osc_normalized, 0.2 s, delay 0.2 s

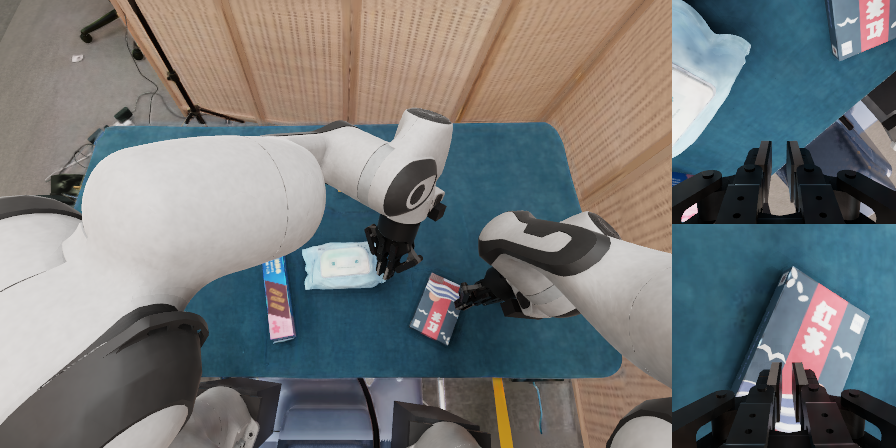R 319 -262 72, -26 38 -89, -11 90 42, 9. L 347 -69 172, -49 6 -87, -56 -78 27, 11. Camera 156 -5 867, 37 7 -93, 14 -99 -2

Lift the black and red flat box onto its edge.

[-0.020, -0.023, 0.004, 0.003, 0.027, -0.088, 0.94, 0.007, -0.074, -0.074, 0.016, 0.029, 0.063, 0.99]
